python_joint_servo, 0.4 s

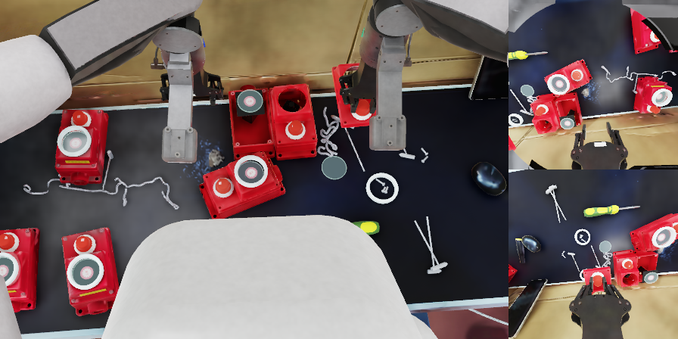R joints 102 33 -125 -78 -4 -41 58, 467 -185 122, 0 0 -100, 12 99 0, 21. L joints -91 19 110 -69 18 -41 -60, 504 79 110, 12 0 -99, 8 100 1, 52. Camera 8 20 991, 39 -3 -92, -7 -100 0
right.servo_j([1.788, 0.578, -2.185, -1.369, -0.066, -0.715, 1.009])
right.gripper.move(0.021)
left.servo_j([-1.586, 0.333, 1.923, -1.208, 0.306, -0.716, -1.053])
left.gripper.move(0.052)

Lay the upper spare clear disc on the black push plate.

right.servo_j([1.764, 0.477, -2.165, -1.340, -0.013, -0.656, 1.035])
right.gripper.move(0.007)
left.servo_j([-1.626, 0.485, 1.941, -1.331, 0.340, -0.740, -1.028])
